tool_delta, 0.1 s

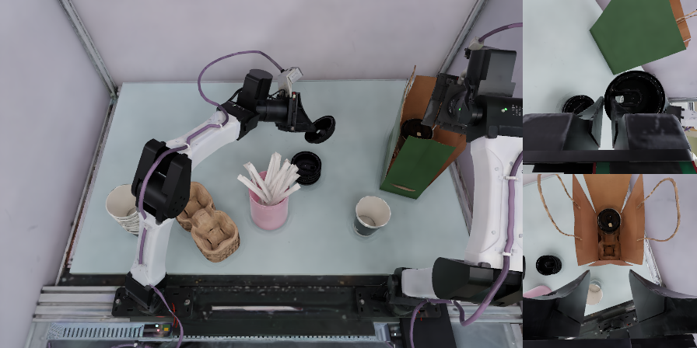R 376 602 479, 24 68 69, 95 0 -33, 60. L 112 759 590, 90 36 23, 42 -64 -64, 11. Camera 957, -2 86 50, 100 3 0

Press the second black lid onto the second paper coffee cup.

R500500500500500500501 L540551473474516484497
